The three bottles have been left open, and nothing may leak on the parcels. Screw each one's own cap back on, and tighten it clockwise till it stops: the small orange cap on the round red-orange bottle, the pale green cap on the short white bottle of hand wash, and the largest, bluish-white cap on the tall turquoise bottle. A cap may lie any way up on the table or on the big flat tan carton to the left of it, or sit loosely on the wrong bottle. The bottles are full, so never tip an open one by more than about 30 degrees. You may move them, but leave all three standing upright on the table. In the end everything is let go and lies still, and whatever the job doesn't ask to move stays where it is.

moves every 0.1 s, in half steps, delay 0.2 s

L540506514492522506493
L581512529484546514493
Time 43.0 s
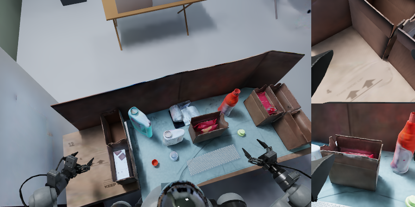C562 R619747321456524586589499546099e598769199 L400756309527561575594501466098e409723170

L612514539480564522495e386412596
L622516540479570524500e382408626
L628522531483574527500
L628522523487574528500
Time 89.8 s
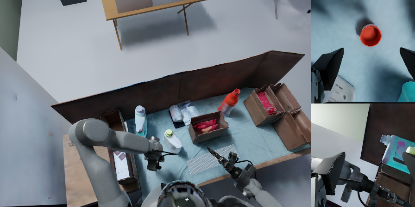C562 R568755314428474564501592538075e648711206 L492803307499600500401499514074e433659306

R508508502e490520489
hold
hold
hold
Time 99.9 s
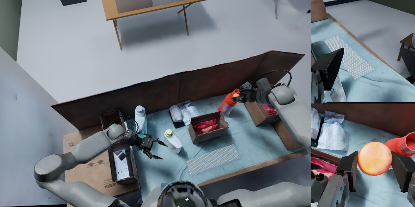C562 R613743389470582548585499553042e641656267 L511761309591527468467502406074e385700275

R518502527
R533502554
R548502577
R554502586e452502591
R546518570e459508576
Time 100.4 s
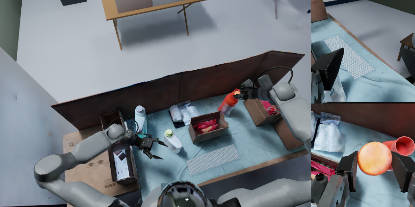C562 R617743395470583548584500554042e638656273 L511761309591527468467501406074e385700275

R537536547
R518538519500494500490
R502524507500486500490
R499516504501484498490
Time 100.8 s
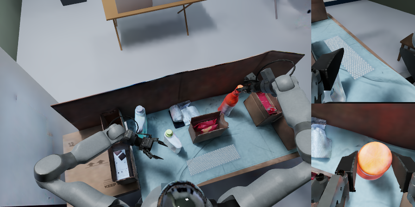C562 R624748407470582548584500554042e632658286 L511761309591527468467501406074e385700275

R497516503500484500490
R498522501500484500490
R501526502501484498490
R499534498498484499490
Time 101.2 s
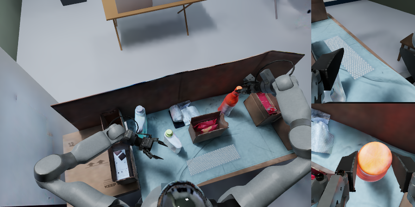C562 R624751407464582544577499563042e631662291 L511761309591527468467501406074e385700275

R498530501500484500490
R499524504500484500490
R498518501500484500490
R498512501500484500490
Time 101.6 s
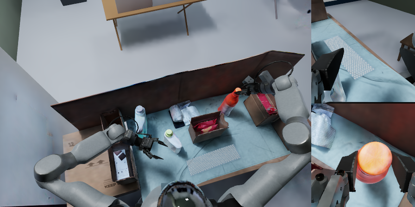C562 R624757407460582540570499572042e629667296 L511761309591527468467501406074e385700275

R498510499498484499490
R500510500499492498490
R501508498
R499508496
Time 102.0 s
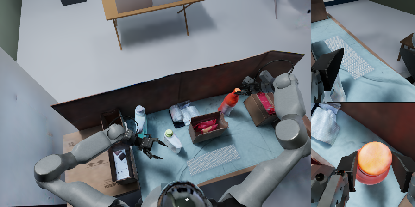C562 R624758407455582536562499579042e627671300 L511761309591527468467501406074e385700275

R499508496
R499508496
R499508496
R499508496
R499508496
R499508496
R499506496
R499506496
R499508496
R499508496
R499508496
R501508496498520499490
R503508497498540499490
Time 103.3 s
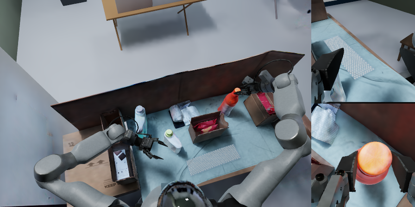C562 R624758408456582536562498579042e627670299 L511761309591527468467501406074e385700275

R501510490498552501490
R499510489498560501490
R497510489498558501490
R493510486498554499490
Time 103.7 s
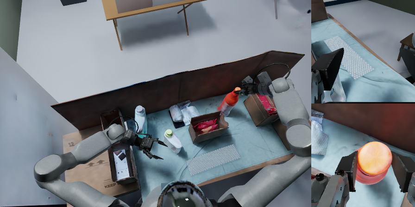C562 R625758409469582549583499555042e632664291 L511761309591527468467501406074e385700275

R493510488498548499490
R491512487498542501490
R490510489498522501490
R490510489e491488504
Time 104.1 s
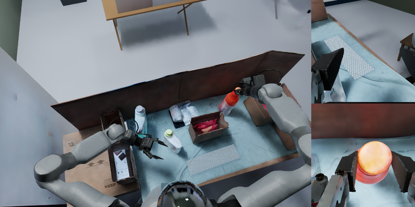C562 R626758410491581558598498518042e636661283 L511761309591527468467501406074e385700275

R496510491e490490506
R499512489
R498512491
R496510491
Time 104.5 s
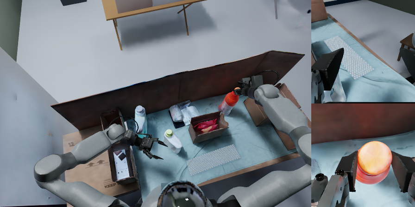C562 R625758409494581558599498513042e635660283 L511761309591527468467501406074e385700275

R496510491
R496510491
R496512491
R496512491
R496510491
R496510491
R496510491
R499512489496518501490
R501512488495538503490
R493510488498552501490
R494508492498562499490e467482531
R489508493498558499490e465490540
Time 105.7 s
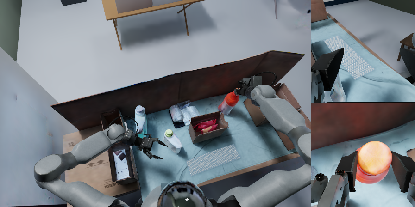C562 R627759409505582558600500492042e634659284 L511761309591527468467501406074e385700275

R492506498498554499490
R494504498499530502490
R492504500498506499490e502510507
R499504496e509512498
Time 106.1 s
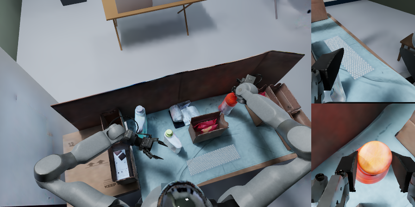C562 R627759408527582551588500453042e628658290 L511761309591527468467501406074e385700275

R495504497
R497504497
R497504497
R497504497
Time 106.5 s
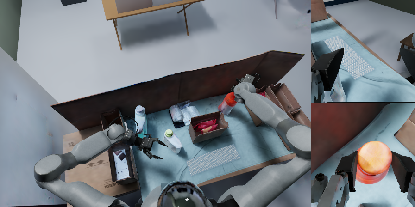C562 R627759408528582550588499452042e628659291 L511761309591527468467501406074e385700275

R497504497
R499504498
R499504498
R501504498
R501504498
R501504498
R501504498
R501502498
R500498500
Re516518494
Re516518494
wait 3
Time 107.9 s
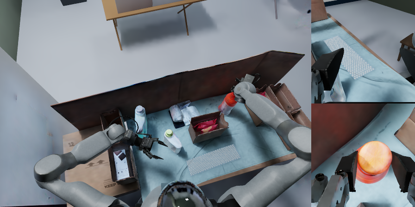C562 R626759408528582550588499452042e630661291 L511761309591527468467501406074e385700275

hold
R500500500500500500540
R500498500500500500540
R502496501502500501540e520524493
R503490505504500501522e523530490
R495494505501472502508
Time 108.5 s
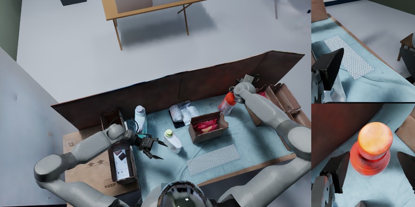C562 R626760407528583549588498452071e631662290 L511761309591527468467501406074e385700275

R494492507500440500500
R509496498498432499500
R511496497498432499500
R513492499500436500500
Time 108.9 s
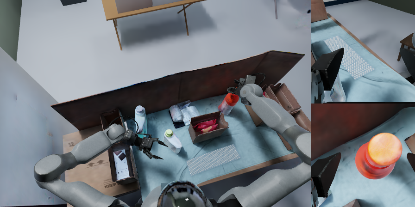C562 R624760408511583555598499481085e636665286 L511761309591527468467501406074e385700275

R516494500500440500500e490488506
R518496503499436498500e472482530
R524496502500432494500
R522498504499426496500
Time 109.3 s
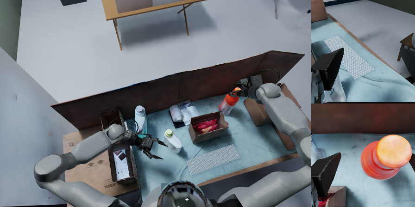C562 R621760407482584552595501532085e637666284 L511761309591527468467501406074e385700275

R524502504500422494500
R527502509502434494500
R526502513503448495500
R524502512503476497500
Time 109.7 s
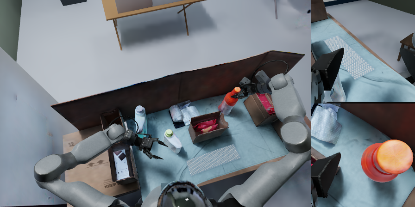C562 R621759405458585532562501578086e628670298 L511761309591527468467501406074e385700275

R521502514
R517502506
R509504504
R510504503
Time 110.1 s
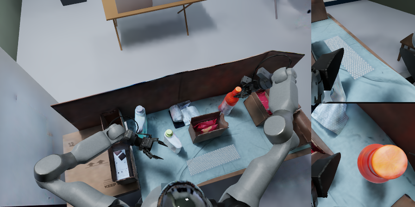C562 R623759406455586524547500588086e622679307 L511761309591527468467501406074e385700275

R508504502
R510504501
R504504501
hold
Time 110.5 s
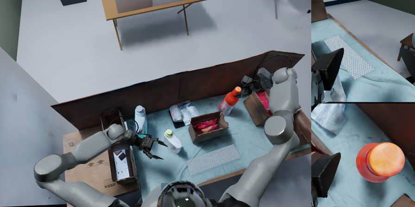C562 R623759407454585525548500588086e622680307 L511761309591527468467501406074e385700275

hold
hold
hold
R510500511500500500460
R515502521500500500460
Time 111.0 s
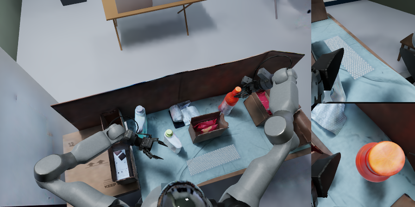C562 R624759407454585526548499588086e622681308 L511761309591527468467501406074e385700275

R512502518502500499460
R508500510502500499460
R501496502500500500460e497506503
R498500501500500500460
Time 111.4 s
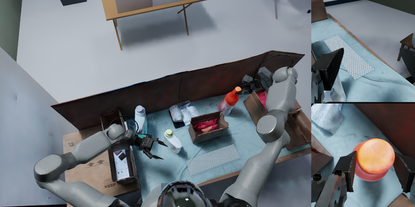C562 R626760409455585526548499588044e619687311 L511761309591527468467501406074e385700275

R498500501500514500460
R499500502500528500460
R496504491499548502490
R492508492498566501490
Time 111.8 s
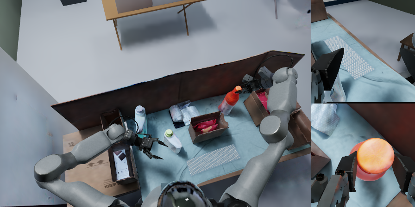C562 R627759411457585530555499583042e622683307 L511761309591527468467501406074e385700275

R488510484498570501490
R483510485498566501490
R483508487498560501490
R486502492498556501490
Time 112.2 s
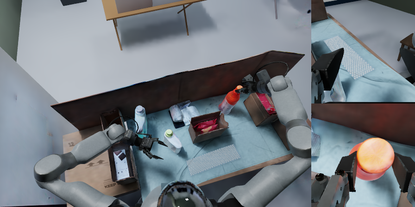C562 R629760411477585548589499546042e633669292 L511761309591527468467501406074e385700275

R487498495500552500490e496478491
R488498497500550500490e482468506
R495502495499550498490
R499504496498550499490
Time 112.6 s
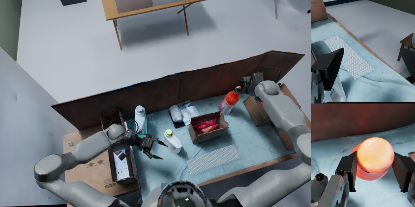C562 R628760411498585553600500504042e636666286 L511761309591527468467501406074e385700275

R494502498500546500490
R494500500500542500490e470486529
R494500500498522499490e480494520
R495498503
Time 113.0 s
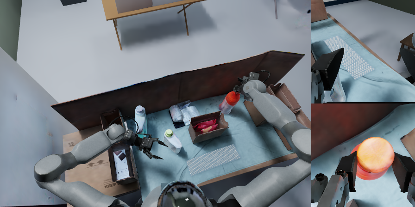C562 R628760410517585550594500467042e632663289 L511761309591527468467501406074e385700275

R499500502
hold
hold
hold
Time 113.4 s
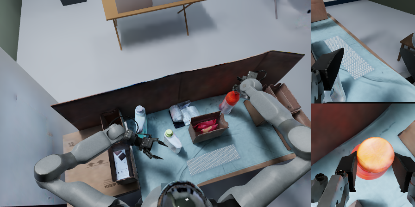C562 R628760410521585548592499461042e630662291 L511761309591527468467501406074e385700275

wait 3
R499486502
R499472502
R499464502
R499466504
R499480502e510506492
R499490502e509510496
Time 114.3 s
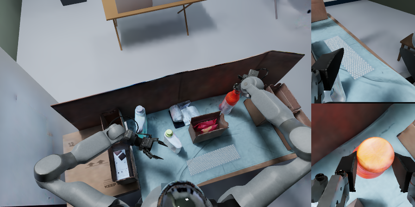C562 R628756410521585548592499462042e630661290 L511761309591527468467501406074e385700275

hold
hold
hold
R503500503498496501490
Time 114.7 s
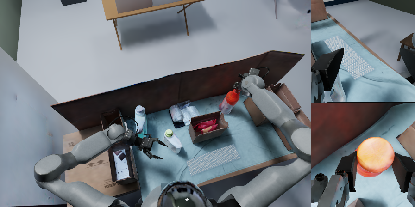C562 R628753410521585548592499462042e631662290 L511761309591527468467501406074e385700275

R507498506495492503490
R507500506496488501490
R503500503500484500490
R501504502500482500490
R502508501500482500490
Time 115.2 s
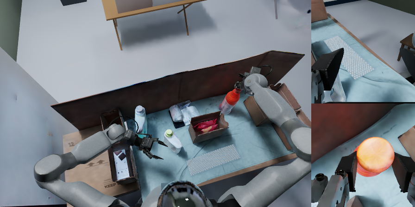C562 R628754411516587547595499469042e631662290 L511761309591527468467501406074e385700275

R500510500500484500490
R501514498500486500490e490482499
R502506501500492500490e485478502
R508498500
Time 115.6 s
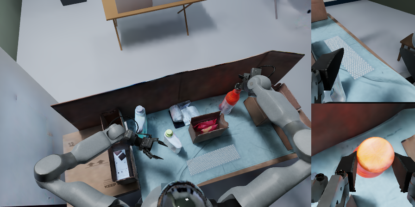C562 R628756411510587549598500481042e633663289 L511761309591527468467501406074e385700275

R503494503
R501496502
R501496502
R499496502
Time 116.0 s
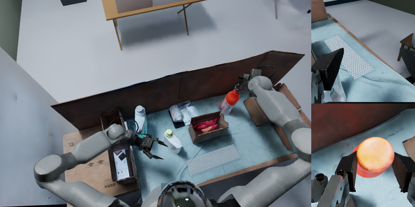C562 R628756411509587549599499483042e631661289 L511761309591527468467501406074e385700275

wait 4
R500506500500492500490
R499514502500484500490
R501520498499480502490
R502520499499478502490e486484507
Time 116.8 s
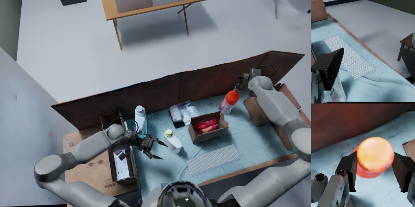C562 R628756412507586550599499488042e631661289 L511761309591527468467501406074e385700275

R502516499499480502490e476474512
R511510497499482498490
R507508498501488498490
R502506501
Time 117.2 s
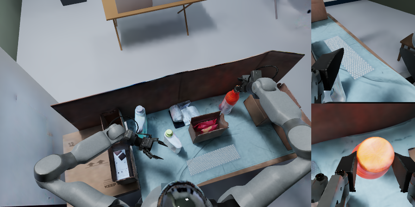C562 R627759411498587550600500504042e629659290 L511761309591527468467501406074e385700275

R500506500e480484511
R501506498e479482511
R504502499
hold
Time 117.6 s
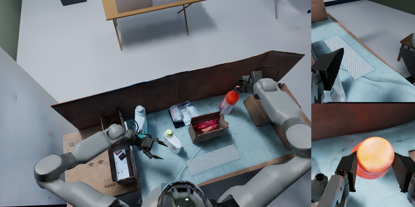C562 R628760411497586550600499507042e628658291 L511761309591527468467501406074e385700275

hold
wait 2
R500504500
R501506498
R501508498
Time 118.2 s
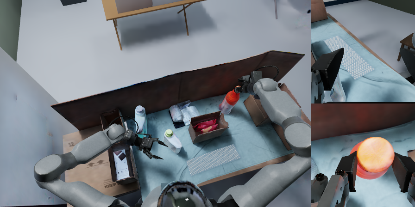C562 R628760411497586550600499507042e626657292 L511761309591527468467501406074e385700275

R501508498e474482514
R501506498e474480514
R503502495
R501502496
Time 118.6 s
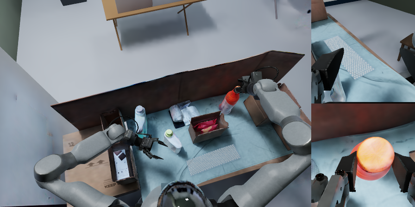C562 R628761412497586551600500507042e625656293 L511761309591527468467501406074e385700275

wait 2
R501504498
R501506498
R501506498500516500490
R502506499500534500490e472480511
R497506495498546499490e467480516
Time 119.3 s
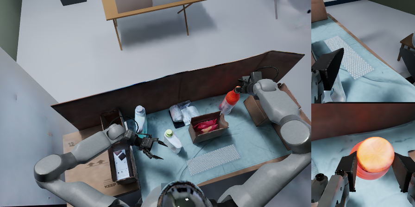C562 R628762412498586551600499504042e623654294 L511761309591527468467501406074e385700275

R504506493497552497490
R497504495498552499490
R495504497500552500490e538552506
R497504497500548500490e577598497
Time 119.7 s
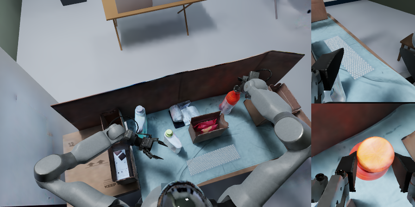C562 R629762411516586548595500469042e619653296 L511761309591527468467501406074e385700275

R492504500501548504490
R489504503501526504490
R491506502499506504490e512526503
R503506497
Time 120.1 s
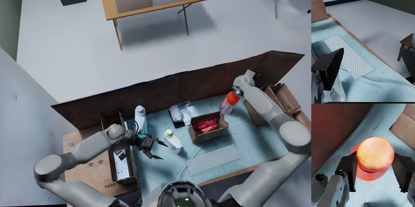C562 R629762411532586540580499440042e627665297 L511761309591527468467501406074e385700275

R499504498
R496504499
R499506498
R499504498
